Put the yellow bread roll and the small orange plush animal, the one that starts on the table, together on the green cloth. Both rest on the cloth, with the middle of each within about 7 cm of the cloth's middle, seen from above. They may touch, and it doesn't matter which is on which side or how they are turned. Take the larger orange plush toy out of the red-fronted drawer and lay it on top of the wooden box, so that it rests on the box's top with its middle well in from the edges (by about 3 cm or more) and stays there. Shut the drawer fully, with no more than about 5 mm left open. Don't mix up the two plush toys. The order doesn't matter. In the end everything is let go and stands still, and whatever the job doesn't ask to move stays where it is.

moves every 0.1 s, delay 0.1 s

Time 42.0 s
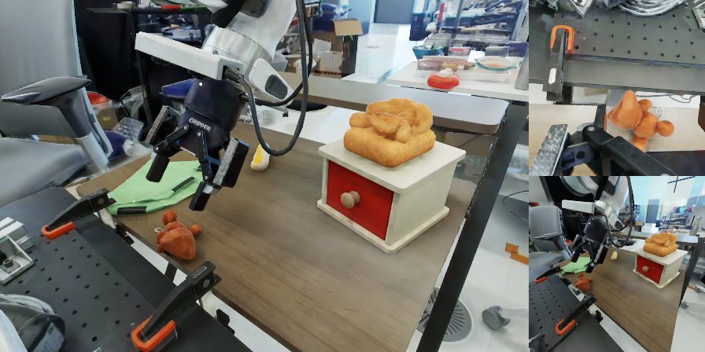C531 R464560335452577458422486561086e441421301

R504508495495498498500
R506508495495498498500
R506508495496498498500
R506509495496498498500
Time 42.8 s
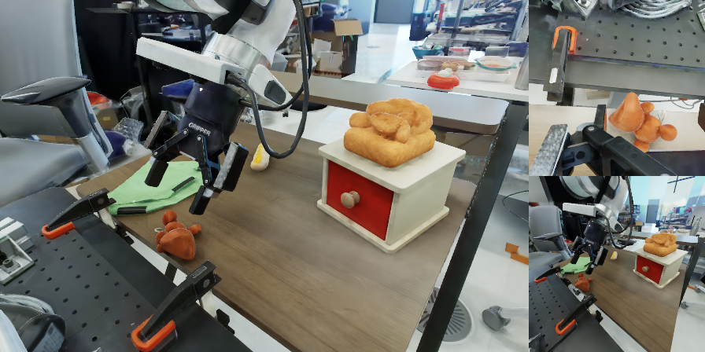C531 R465562334453576454421487559086e442422302

R502501499
hold
R500498499
R500498499
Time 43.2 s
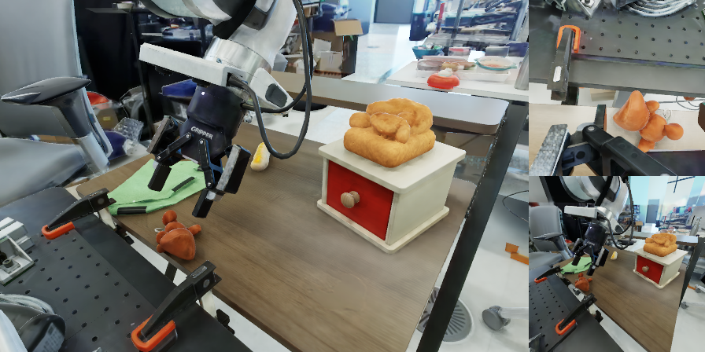C531 R466563334454575453421489560086e443423304

R499498499
R499498500
R499498500
R499498500
R499498500
R499498500
R499500499502499498500
R499502499504497497500
R498508498508494494500
R498514498512491491500
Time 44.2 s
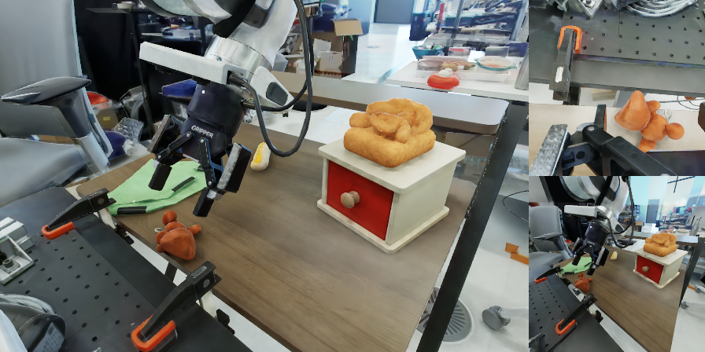C531 R466563334456576453420490559086e442423303

R496519496515489490500
R495520495517487489500
R494518494518486488500
R494516494519485488500
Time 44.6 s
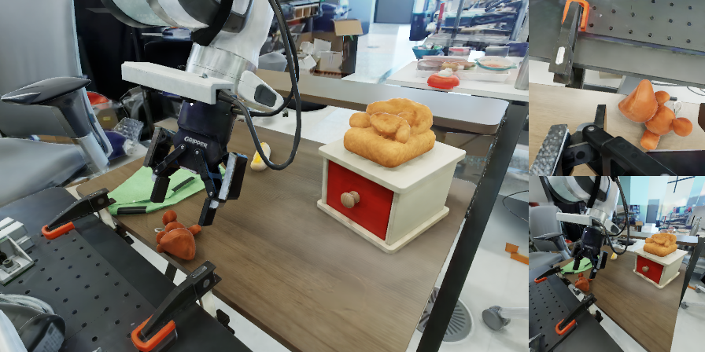C531 R467568334468585459414492551086e439419301

R494513494517486489500
R495511494515488491500
R496514494511492494500
R497519493507495496500
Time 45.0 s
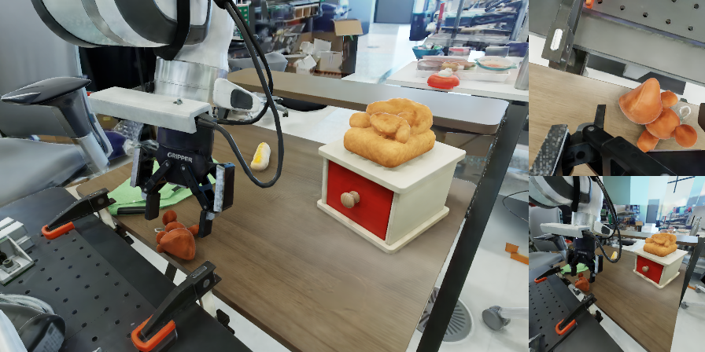C531 R465573333481593468408495539086e436416299

R498521493505497498500
R498522495504498499500
R499518498503498500500
R500514500503499500500
